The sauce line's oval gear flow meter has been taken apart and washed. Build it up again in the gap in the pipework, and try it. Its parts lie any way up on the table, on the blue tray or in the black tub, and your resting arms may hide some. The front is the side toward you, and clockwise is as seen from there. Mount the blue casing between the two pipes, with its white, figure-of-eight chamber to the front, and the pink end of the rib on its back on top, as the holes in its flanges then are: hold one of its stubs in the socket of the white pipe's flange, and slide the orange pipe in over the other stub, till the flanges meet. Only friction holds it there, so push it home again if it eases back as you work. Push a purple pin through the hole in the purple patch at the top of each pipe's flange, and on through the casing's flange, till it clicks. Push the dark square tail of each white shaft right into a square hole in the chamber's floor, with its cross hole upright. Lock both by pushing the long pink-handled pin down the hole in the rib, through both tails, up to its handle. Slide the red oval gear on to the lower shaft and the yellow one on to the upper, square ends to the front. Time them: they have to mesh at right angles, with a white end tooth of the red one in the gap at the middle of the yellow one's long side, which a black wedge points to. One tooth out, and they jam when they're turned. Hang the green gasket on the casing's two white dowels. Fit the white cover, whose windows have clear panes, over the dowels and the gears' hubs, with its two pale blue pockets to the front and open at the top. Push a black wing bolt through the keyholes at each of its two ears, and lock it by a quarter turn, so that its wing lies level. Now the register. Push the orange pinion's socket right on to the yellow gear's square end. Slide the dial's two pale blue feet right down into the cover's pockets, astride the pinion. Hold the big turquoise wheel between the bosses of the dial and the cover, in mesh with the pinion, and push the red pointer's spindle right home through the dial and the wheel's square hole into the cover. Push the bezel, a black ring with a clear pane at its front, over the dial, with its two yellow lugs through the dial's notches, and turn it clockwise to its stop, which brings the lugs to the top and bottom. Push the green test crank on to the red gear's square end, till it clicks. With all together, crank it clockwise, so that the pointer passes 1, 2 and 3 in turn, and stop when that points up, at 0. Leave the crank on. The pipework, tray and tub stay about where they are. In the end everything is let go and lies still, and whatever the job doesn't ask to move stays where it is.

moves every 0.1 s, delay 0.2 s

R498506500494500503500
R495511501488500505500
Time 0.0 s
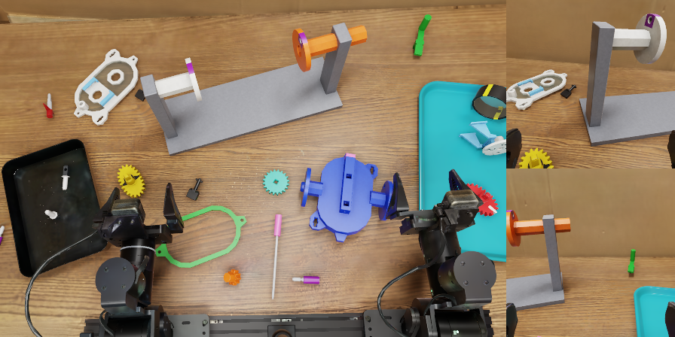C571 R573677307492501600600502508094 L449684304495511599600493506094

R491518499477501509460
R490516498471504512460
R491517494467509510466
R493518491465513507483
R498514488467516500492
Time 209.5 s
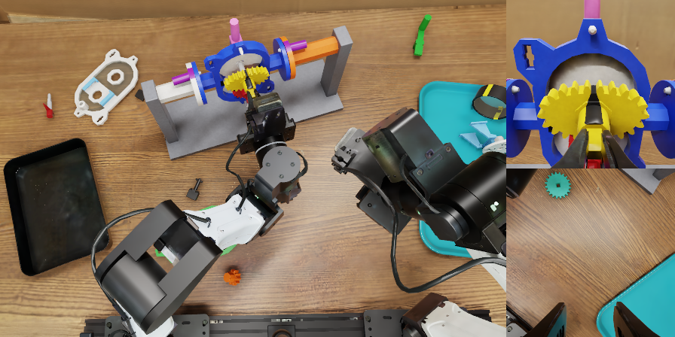C571 R545656294490593534563479575032 L498673345471499596596499529009

L497501505
L497501505
L497501505
L497501505
L497501505
L497501505
L497501505
L497501505
L497501505
L497501505
L497501505
L497501505
L499502501
L501502498
L502502496499500500491
L502502497
L501503497
L501502497
L501502497
L500502498
L498502500
L498502502
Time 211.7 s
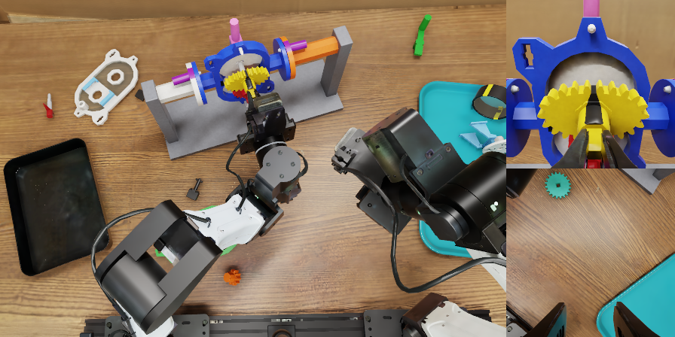C571 R545656294490593534563479575032 L498673345471499596596500529009

L497501504500501499491
L497501504
L498500504
L499500502
hold
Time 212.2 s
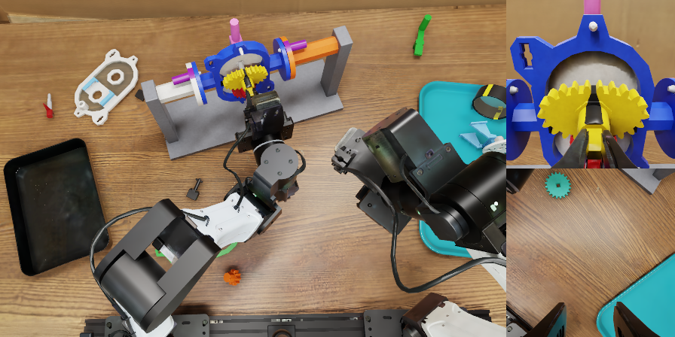C571 R545656294490593534563479575032 L497674346471500596596501529009

hold
hold
hold
L498499502
L497499504500499499491
L496498508
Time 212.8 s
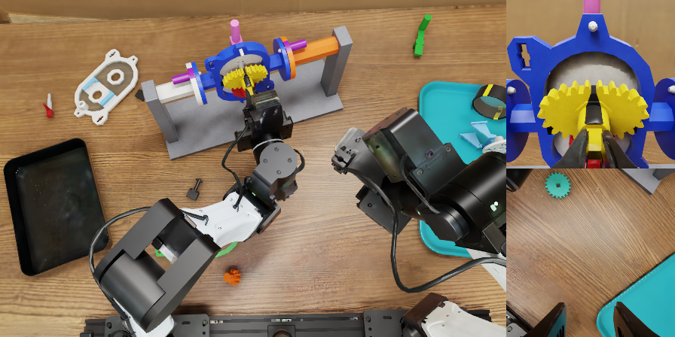C571 R545656294490593534563479575032 L497674346472500596596500528009

L496497510
L497498509501498499491
L497499508
L496499508
L495498509
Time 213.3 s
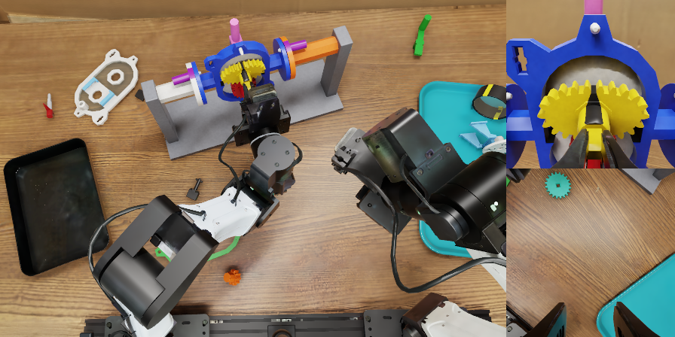C571 R545656294490593534563479575032 L496674349471500596596500529009

L496498507
L495498506
L495498505
L495498504
L495498504501497500491
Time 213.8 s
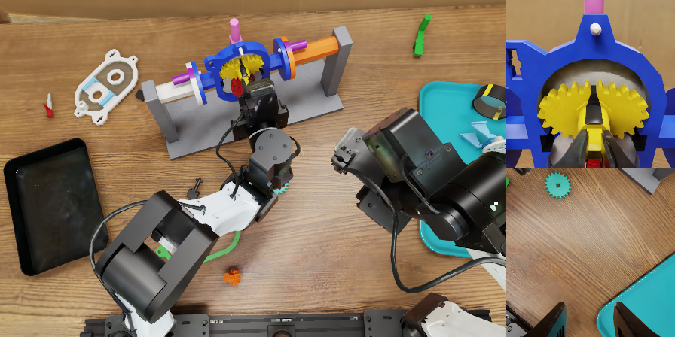C571 R545656294490593534563479575032 L495674351472500596596500528009

L495498503501497500491
L495498503
L495498503501497500491
L495498503500497500491
L496498503
L496498503
L495498503
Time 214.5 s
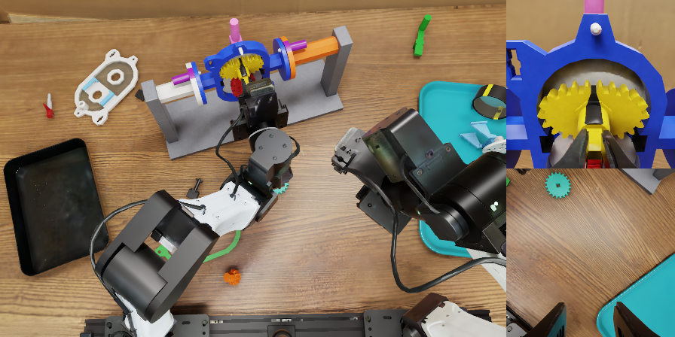C571 R545656294490593534563479575032 L495674352472500596596500528009

L495498503
L495498503
L495498503
L495498503
L499499501500499500523
L503500498500501500523
L503500498500501500516
L503501498
L503502495
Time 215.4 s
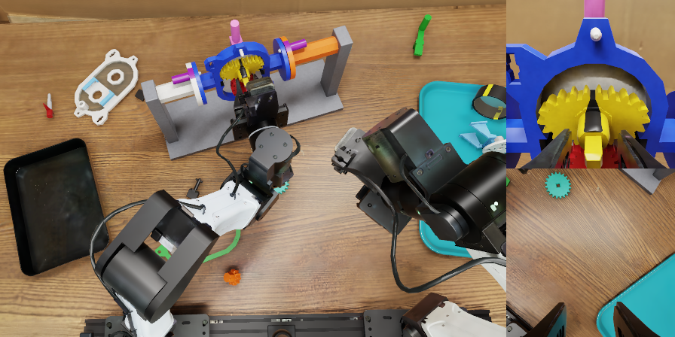C571 R545656294490593534563479575032 L495673352471500596596500529031

L504501492
L506502483
L507502476
L510502464
L510499455
L504489460497502505500
L498483468495504511500
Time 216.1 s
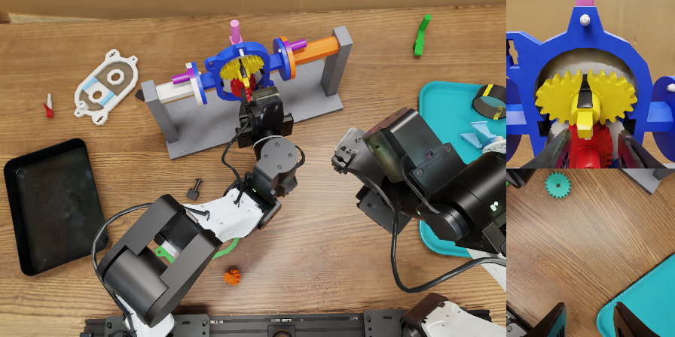C571 R545656294490593534563479575032 L498675347473501596596501527031

R496511502499496499500 L485472482491510520500
R491521504499492497500 L478467492487517527500
R485545507497484494500 L474467490485524530500
R482562507495478492500 L473470486485529530500
R485576502493474490500 L479480473484534529500
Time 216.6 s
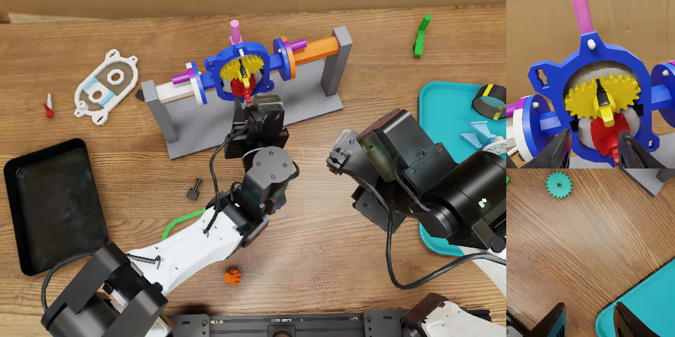C571 R543660296490593534560479577032 L493667339481511598595525516031

R487580497493471490500 L483489464483537527500
R483571492492470491500 L490498476486538518500
R477560489492470492500 L496502492488537509500
R456539491492471494500 L497510514490536499500
R440523491491472494500 L496514525491535491500
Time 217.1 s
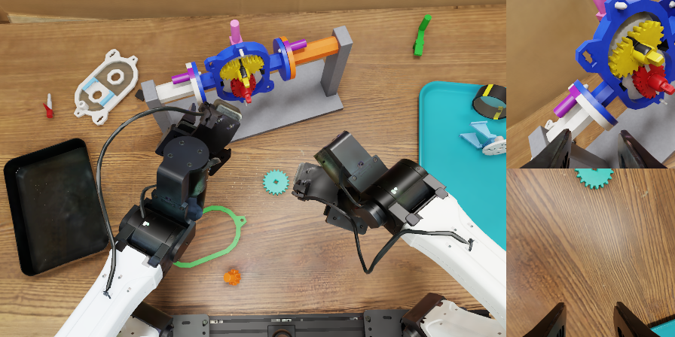C571 R536690298491597524530480593032 L476662331506536593581553475031

R425512491492474496500 L490515527493534485500
R419506491494477498500 L486510522496533481500
R423510482494479498500 L490499511501529483500
R426515476494480497500 L497492504504525485500
R432521469494481496500 L508489498506520491500
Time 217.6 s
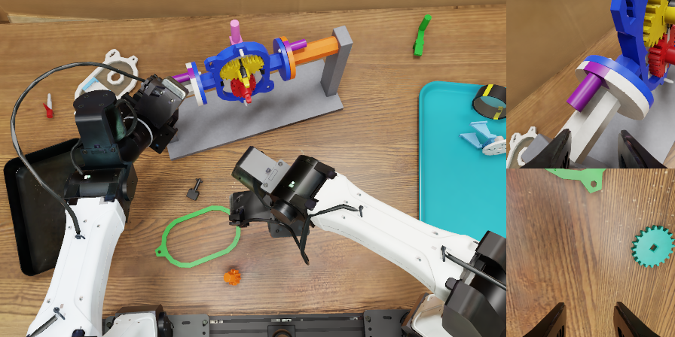C571 R509701293495599509492490599032 L460671343535547581577534447031

R434524466494482497500 L512489497505514495500
R450521470495486497500 L513491496504510498500
R464516476496489498500 L509493498504507499500
R480507487498494500500 L507496498503505500500
R489501495499497501500 L505497499502504501500
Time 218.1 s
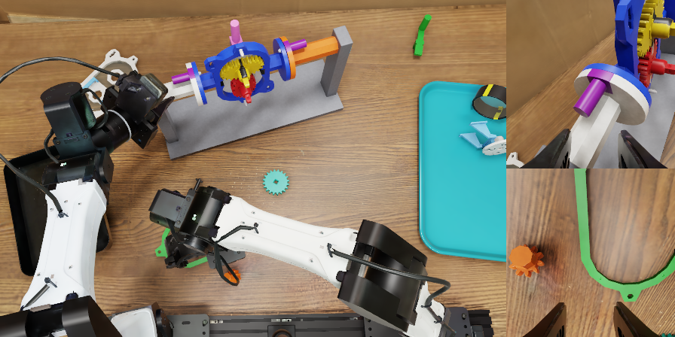C571 R483710281501600501467499594032 L460670343553540575572527436031

R495499499 L504498499502502501500
R496499499 L503498500
R497500499 L502500500
R496500499
R497500499
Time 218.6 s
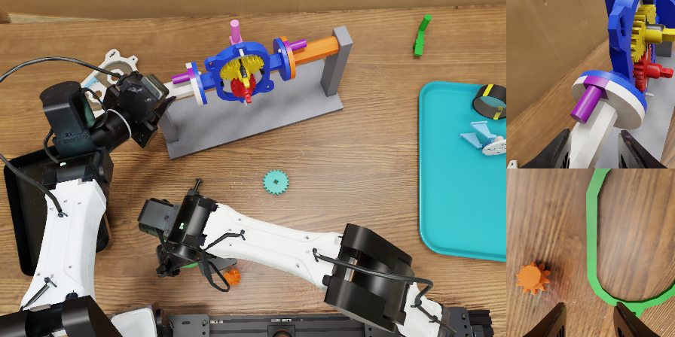C571 R480711279501600501464499593032 L461669343555538574570529434031

R498501499
hold
hold
hold
hold
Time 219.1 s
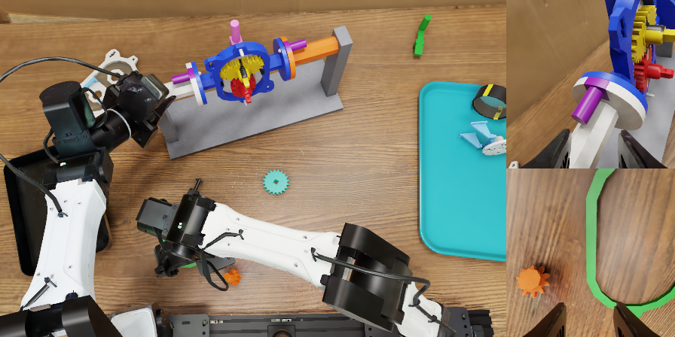C571 R480711279500600500464500593032 L460669343555538575569529434031

hold
R501506502
R501512504500501501500
R503524504500502500506
R506532503499502499506
R511533502499502497500
R511529502499502497500
R509523503499502498500
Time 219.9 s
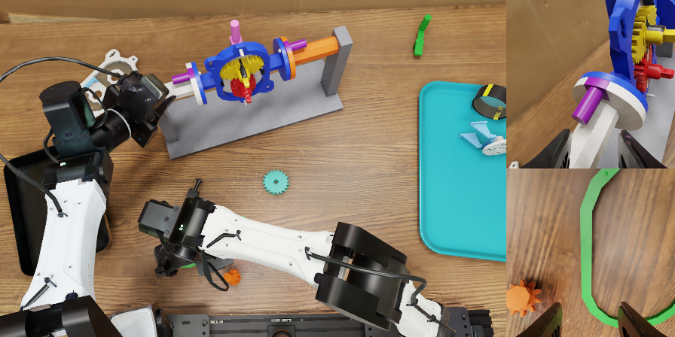C571 R478717279498600501463499593037 L460668344555538575569529434031

R508520503
R508518502
R508517502
R508515502
R508515502
